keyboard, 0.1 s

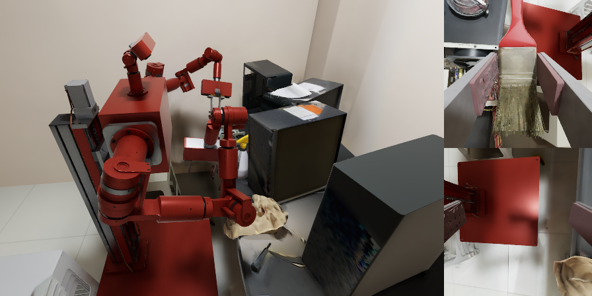R -76 597 723, -20 93 32, 98 16 14, 94. L -37 586 1197, -5 82 -57, -95 -21 -22, 34. Camera 776, 0 56 83, 100 0 0

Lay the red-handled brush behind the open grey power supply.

L> d8 f2 w2 l1 x34
